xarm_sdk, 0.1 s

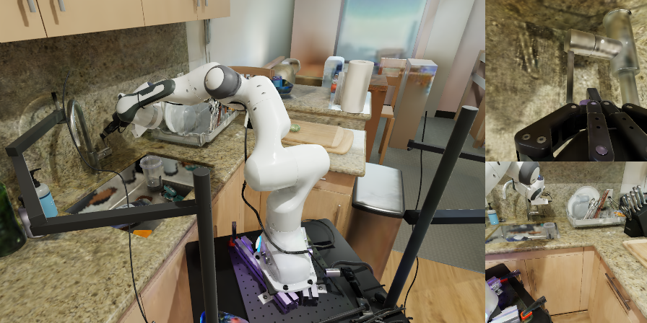R 635 599 313, 25 72 -64, -94 34 1, 0. Camera -659 302 845, 85 -22 -49, -25 -97 1
arm.set_servo_cartesian([634.8, 598.7, 312.6, 179.2, 49.9, -110.3])
arm.set_gripper_position(0)

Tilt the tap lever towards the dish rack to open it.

arm.set_servo_cartesian([639.3, 610.3, 301.0, 179.3, 49.9, -110.3])
